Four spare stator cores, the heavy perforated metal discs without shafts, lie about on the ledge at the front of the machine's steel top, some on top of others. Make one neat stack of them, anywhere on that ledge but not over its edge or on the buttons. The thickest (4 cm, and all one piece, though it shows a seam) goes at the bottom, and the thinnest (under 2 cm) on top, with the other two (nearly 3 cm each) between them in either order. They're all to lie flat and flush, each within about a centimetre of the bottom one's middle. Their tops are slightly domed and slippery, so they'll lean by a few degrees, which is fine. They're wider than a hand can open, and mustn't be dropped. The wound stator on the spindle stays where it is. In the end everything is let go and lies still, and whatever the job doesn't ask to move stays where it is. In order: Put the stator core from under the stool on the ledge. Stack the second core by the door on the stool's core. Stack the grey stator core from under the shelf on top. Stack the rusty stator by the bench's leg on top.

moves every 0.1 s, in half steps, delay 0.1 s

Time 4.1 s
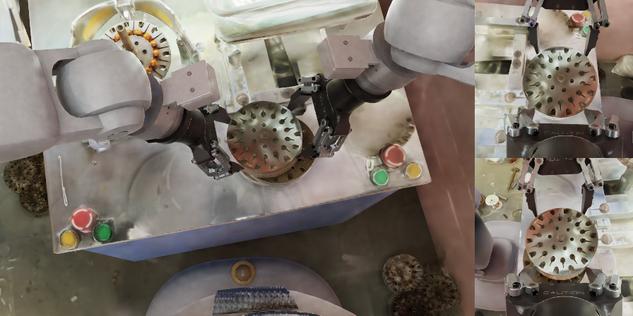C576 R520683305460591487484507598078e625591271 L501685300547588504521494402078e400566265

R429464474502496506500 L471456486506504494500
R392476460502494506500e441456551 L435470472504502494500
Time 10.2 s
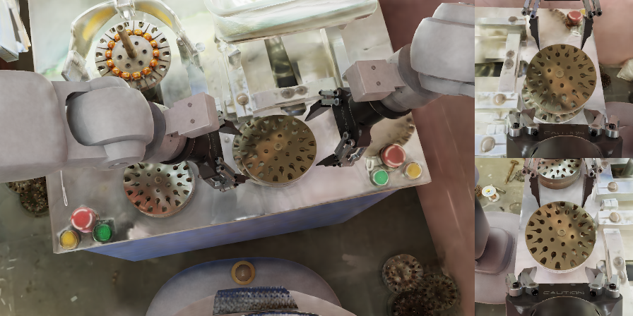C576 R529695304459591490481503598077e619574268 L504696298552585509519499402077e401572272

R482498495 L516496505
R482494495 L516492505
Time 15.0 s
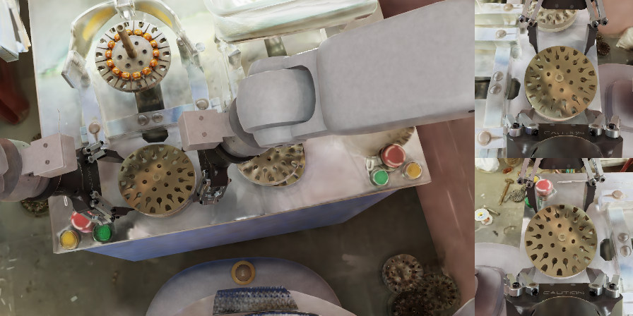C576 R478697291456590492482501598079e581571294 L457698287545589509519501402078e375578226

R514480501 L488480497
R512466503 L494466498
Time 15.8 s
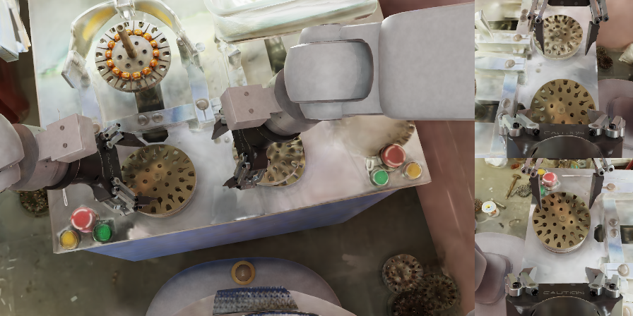C576 R499688297458590489476501597077e597564282 L475688292548587513525501403080e379574236

R633508550500494496500 L635512530502496494500
R614514545500496498500e566524460 L615522525502498494500
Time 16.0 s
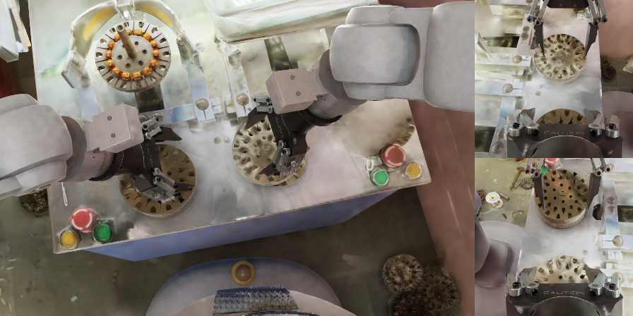C576 R512689301460591487472501596077e604565277 L489689295550585515528501404077e385572251

R594518539500498498500e556528471 L595526524502498494500
R553516519 L553522515
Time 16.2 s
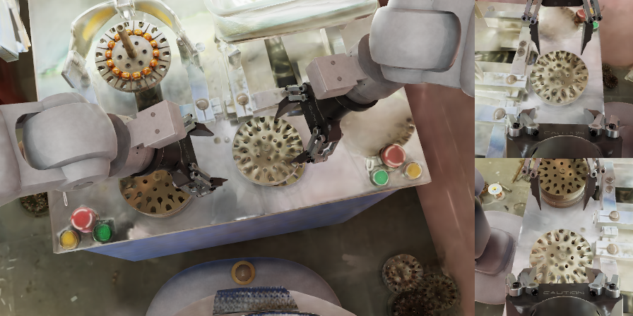C576 R522691305461591487471501596077e610568274 L499692298552584516529501404077e391573262

R523512509 L522518505
R508506500 L504510504
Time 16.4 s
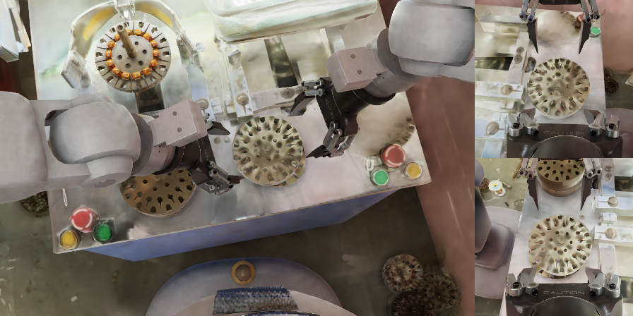C576 R524692306461591487471501596077e611569273 L501693298552584516529501404077e394574266

R504504500
hold
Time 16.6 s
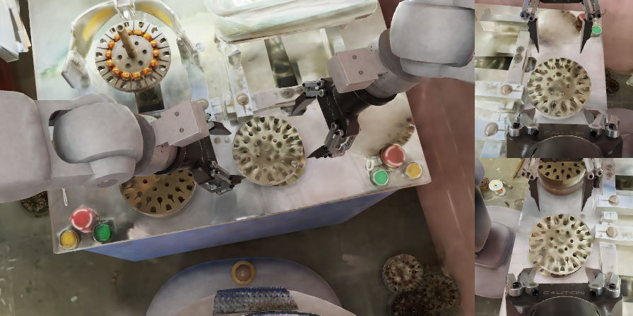C576 R525692306461591487471501596077e612569273 L501694298552584516529501404077e394574267

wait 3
R502510502 L500510502
R504520502 L498518502
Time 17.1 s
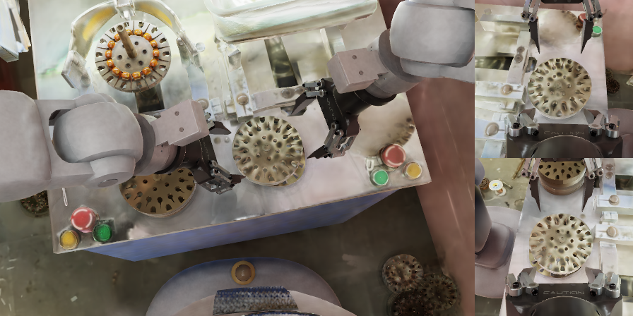C576 R525693306461591487471501596077e611569273 L502694298552584516529501404077e395575268

R504534502 L496532502
R502542500 L494544502
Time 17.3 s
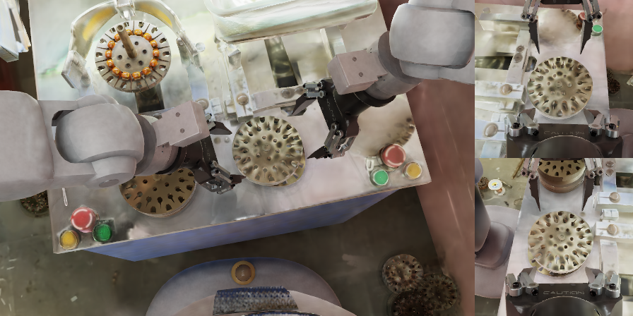C576 R525696307461591487471501596077e611571275 L501697299552584517528501404077e395577269

R496538498 L498538500
R490528495 L504528502
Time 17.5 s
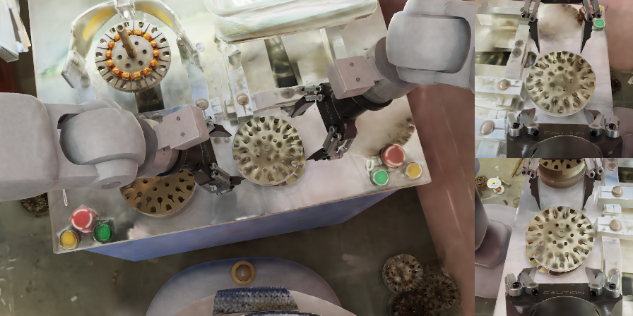C576 R525700307461591487472501596077e610572277 L501701299552584516529501404077e396578272

R486512495 L510512505
R484502495 L514502505
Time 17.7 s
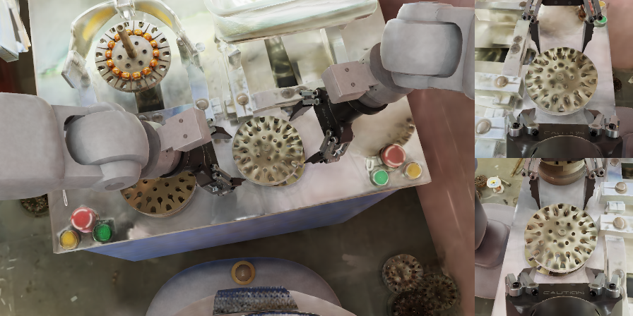C576 R524702306461591487472502596077e609573278 L502703299552584516529501404077e397579273

R482494495 L516492505
R480492493 L516490505
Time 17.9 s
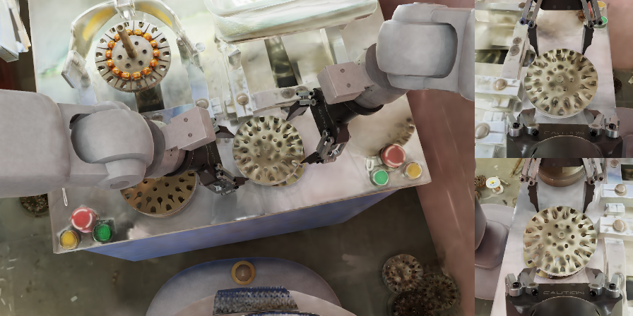C576 R523702306461591487472502596077e609573279 L503703299551584516529501404077e398579274

R478488493 L518486507
R474484493e500502500 L522482507
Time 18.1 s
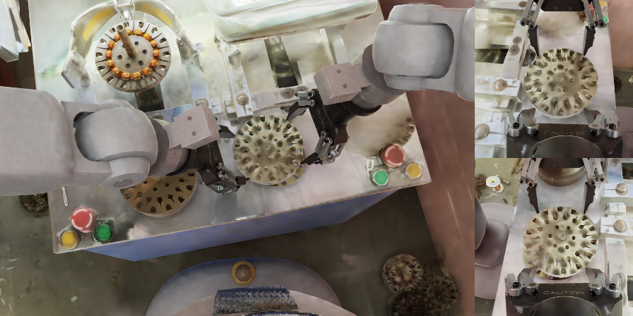C576 R523702306463592487472502596078e608573279 L503703299550585516529500404078e399579275

R471460486e509494488 L518458503
R467438482500496506500 L512434497
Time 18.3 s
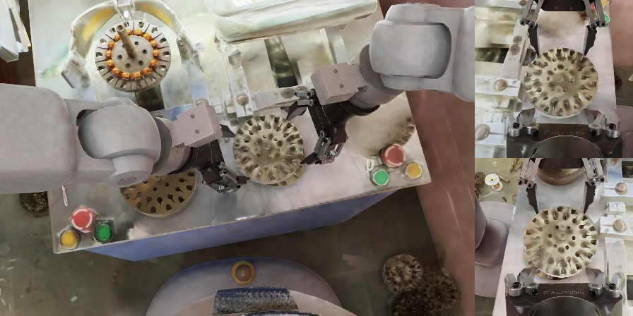C576 R523700306464592488473502596078e609572278 L503701299549586515529500404078e399577274

R437420472500496508500 L483414487502502496500
R408412465499496510500 L453408479
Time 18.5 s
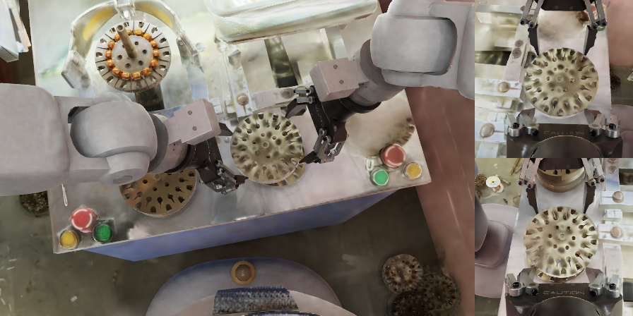C576 R520693305463592487474503596078e608570276 L500694298548586515529500404078e395574266

R378434459499494512500 L423432474502500498500
R358458456499494512500 L404458470
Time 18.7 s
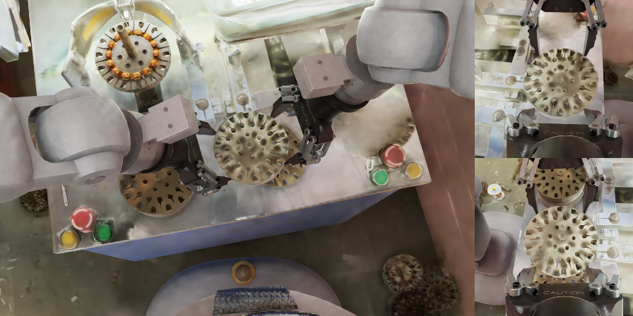C576 R510687302461591488474502596079e605567278 L490688296547587515529501404078e387572254

R351478451499494510500 L396478464500500498500
R350486453499494510500e420512561 L396484466500500498500e443534350
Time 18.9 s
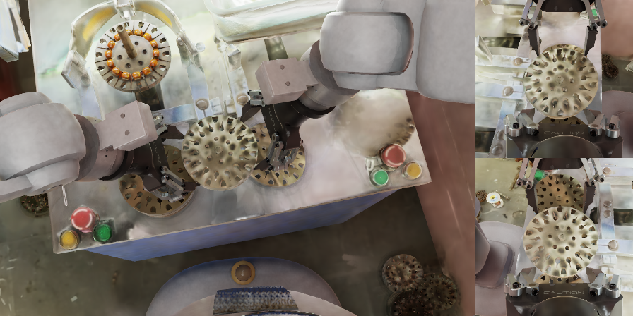C576 R497686299460591488474501596079e597567283 L477686293545588515529502404078e379575238

R372490457497494512500e429516552 L416488471e469518378
R388490463497494512500 L433492476500500496500
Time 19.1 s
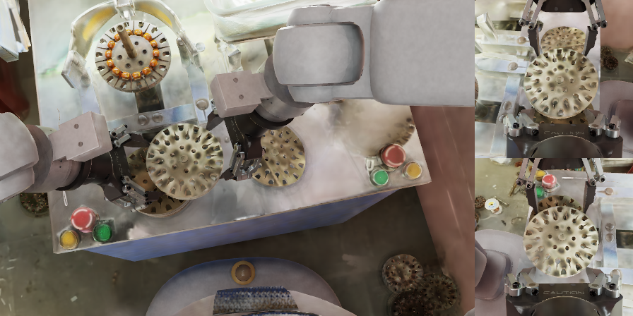C576 R485686296458590487473501596079e590568288 L465686289544589515529502404079e375577225

R425490474500496508500 L471494486
R455488481500496506500 L498494494500502494500
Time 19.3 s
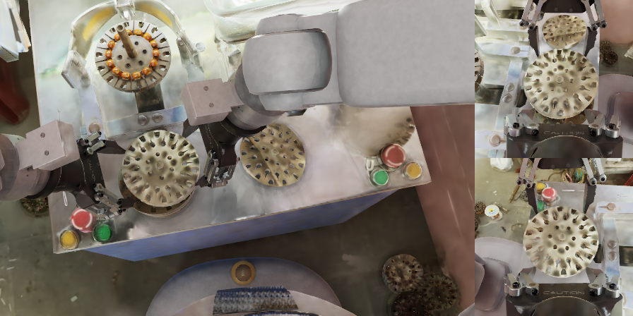C576 R479687294458590487473501596079e585569291 L459687288542589515530501405079e374577219

R471486484498496508500 L514490499502502492500e512476501
R475484487500496508500e490492499 L518488501502502494500e512476505
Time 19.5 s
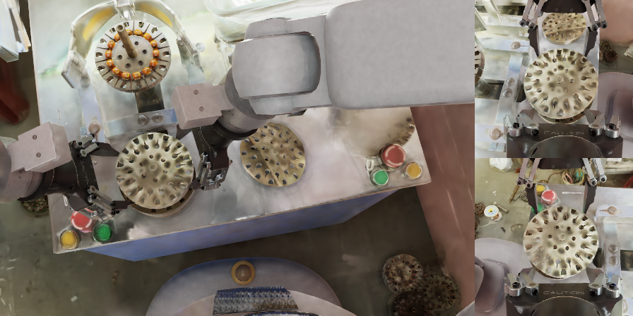C576 R478687294458590487473501596079e584569292 L458687288543589515530501405079e375576218

R477484487500496506500e490490497 L520488499502502494500
R479484485498496506500 L522490499502502494500
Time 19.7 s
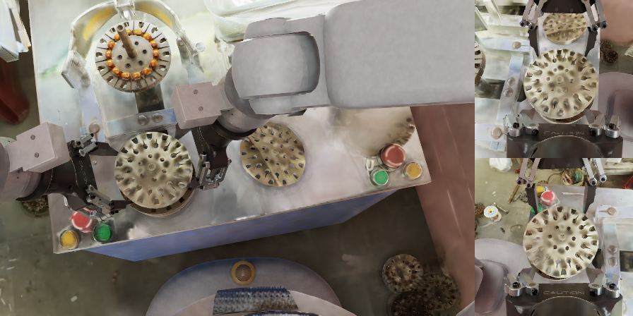C576 R478687294458590487473501596079e583568292 L458687288543589515530501405079e376574218

R479486485498496506500 L522490499500502494500
R479486487498496506500 L522490499500502492500
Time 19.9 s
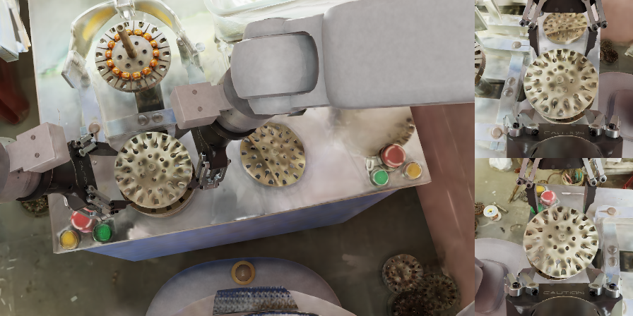C576 R478687294458590487473501596079e583568292 L458687288542589514530501405079e376574218

R477486487498496508500 L520488499502502492500
R477486485500496508500 L520488499502502492500
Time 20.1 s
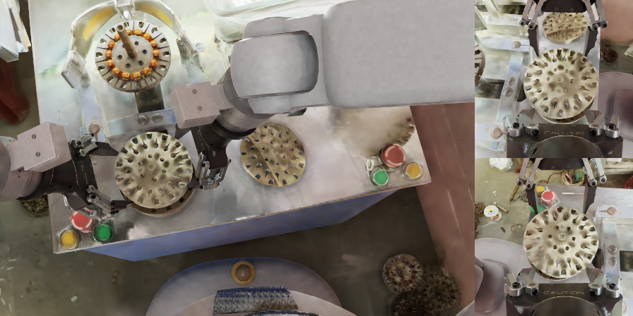C576 R478687294458590487473501596079e583568292 L458687288543589514530501405079e376574218

R479486487500498506500 L522488499502502494500
R481484485498498506500 L524488499502502494500
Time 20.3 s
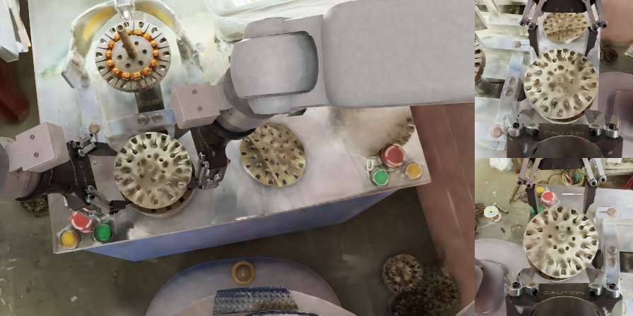C576 R478687294457590487473501596079e583568292 L458687288542589514530501405079e376574218

R481484485498496506500 L524488499502502492500
R479484487498496506500 L522488499502502492500
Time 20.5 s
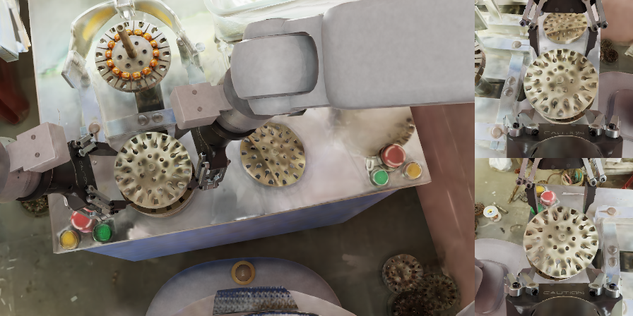C576 R478687294458590487473501596079e583568292 L458687288542589515530501405079e376574218

R479484487500496506500 L522488499502502492500
R479484487500496506500 L522488499502502494500
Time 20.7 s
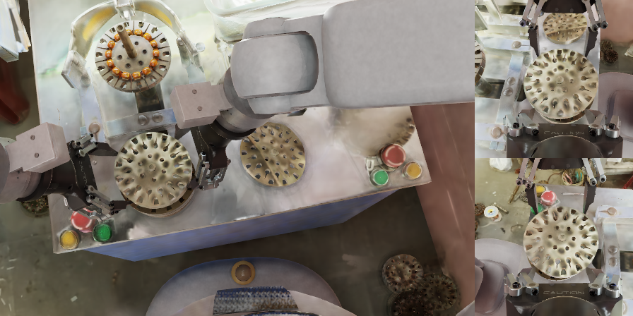C576 R478687294458590487473501596079e583568292 L458687288543589515530501405079e376574218

R479486485500496506500 L522490499500502494500
R479486485498496506500 L522490499500504494500
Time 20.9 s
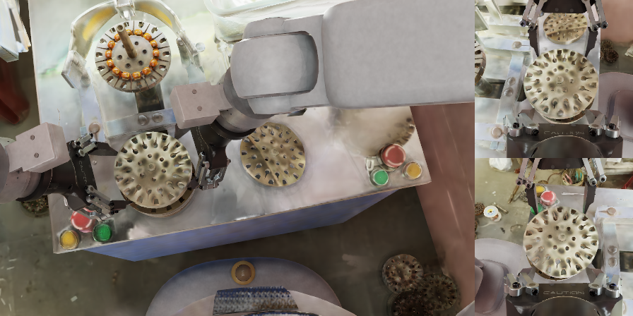C576 R478687294458590487473501596079e583568292 L458687288542589515530501405079e376574218

R479484485498496508500 L522488499502502492500
R479484487500496508500 L520488499502502492500
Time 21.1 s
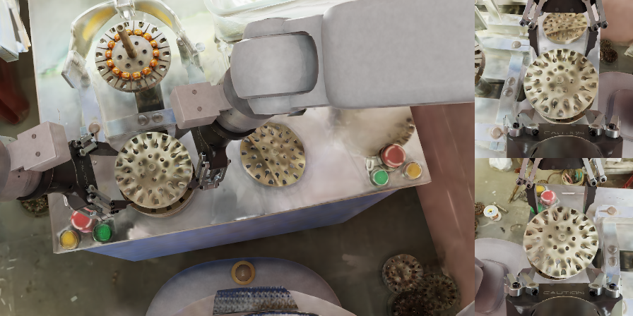C576 R478687294458590487473501596079e583568292 L458687288542589514530501405079e376574218

R479486487500496506500 L522488499502502492500
R479486485498496506500 L522490499502502494500
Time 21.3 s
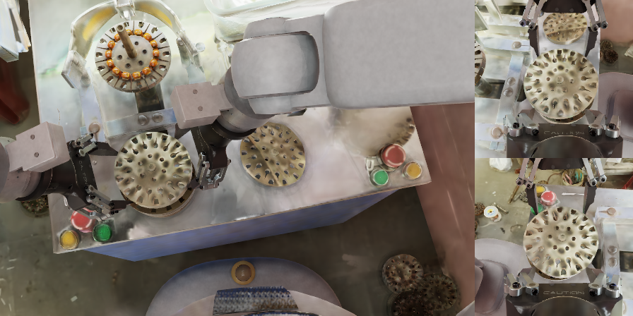C576 R478687294458590487473501596079e583568292 L458687288543589515530501405079e376574218

R479486485498496506500 L522490499502502494500
R479486487498496506500 L522490499502502494500
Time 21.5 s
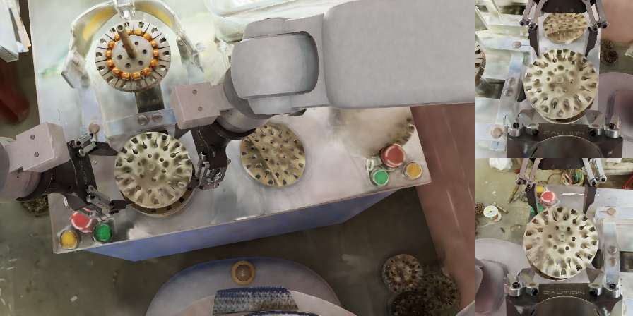C576 R478687294458590487473501596080e583568292 L458687288543589515530501405079e376574218

R479486485498496506500 L522488499502502492500
R479486485500496506500 L522488499500502492500
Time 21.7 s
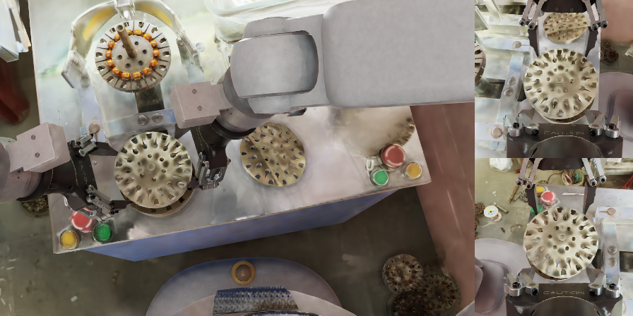C576 R478687294458590487473501596080e583568292 L458687288542589515530501405079e376574218

R479486485500496506500 L522488499500504494500
R479486485498496506500 L522488499502504494500
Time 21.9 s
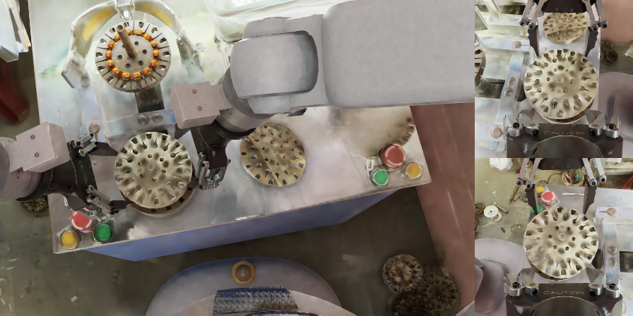C576 R478687294458590487473501596080e583568292 L458687288543589514530501405079e376574218

R479484485498496508500 L522488499502502492500
R479484485498496508500 L522488497502502492500
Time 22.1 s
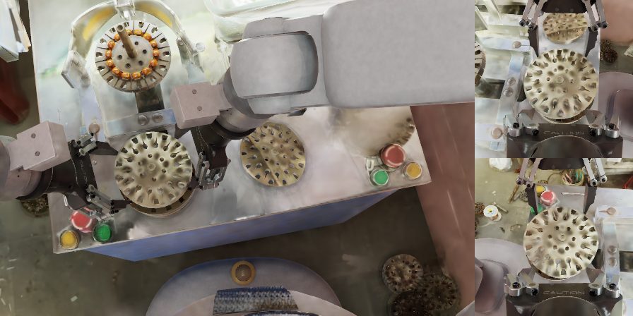C576 R478687294458590487473501596080e583568292 L458687288543589514530501405079e376574218

R479486485500496506500 L522490499502502494500
R479486485500498506500 L522490499502502494500
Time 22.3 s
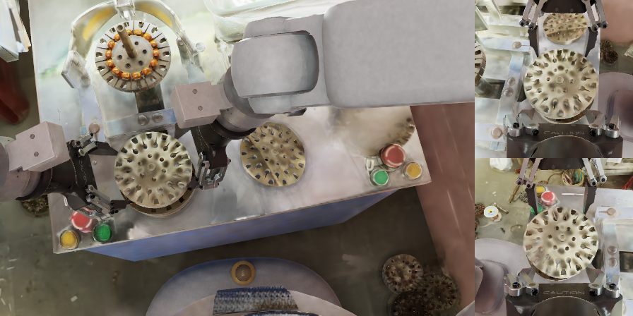C576 R478687294458590487473501596080e583568292 L458687288543589514530501405079e376574218

R479486485498496506500 L522490497502502494500
R479484485498496506500 L522488499502502492500
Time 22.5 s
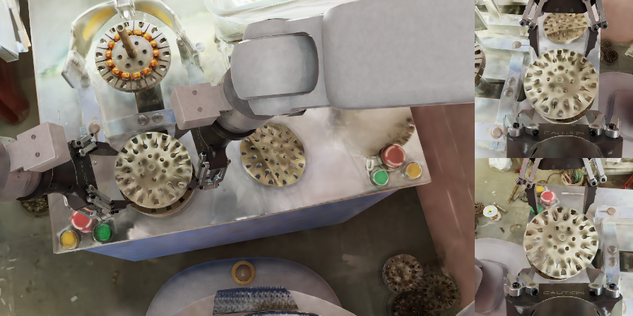C576 R478687294458590487473501596080e583568292 L458687288542589515530501405079e376574218

R479484487498496506500 L522488499502502492500
R479486487500496508500 L520488499500502492500
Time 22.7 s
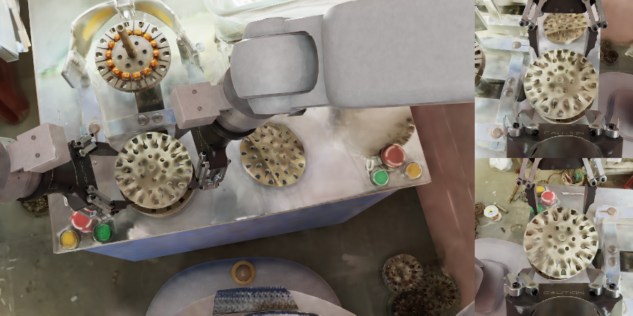C576 R478687294458590487473501596080e583568292 L458687288543589515530501405079e376574218

R479486487500496508500 L520488499500502494500
R479484487498496506500 L520490499502502494500
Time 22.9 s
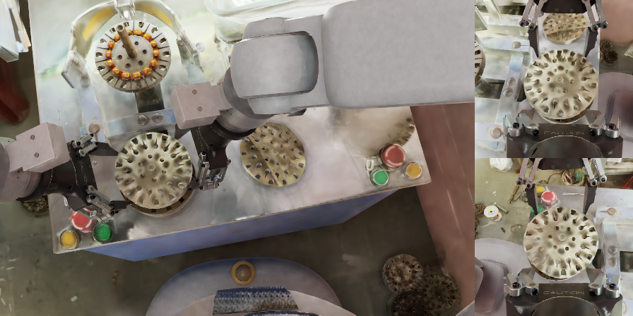C576 R478687294457590487473501596080e583568292 L458687288543589514530501405079e376574218

R479486487498496506500 L522490499502502494500
R479486487500498506500 L522490499502502494500
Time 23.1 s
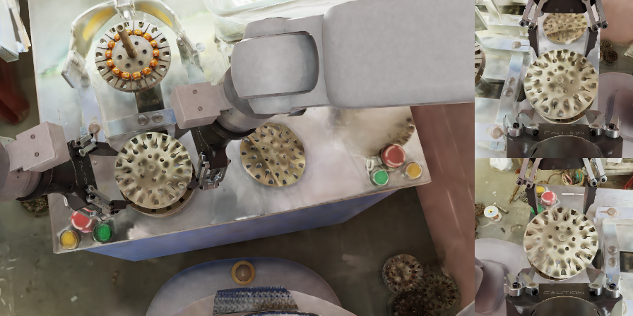C576 R478687294458590487472501596080e583568292 L458687288543589515530501405079e376574218

R479486487500498506500 L522488499502502494500
R479484485498496506500 L522488499502504492500
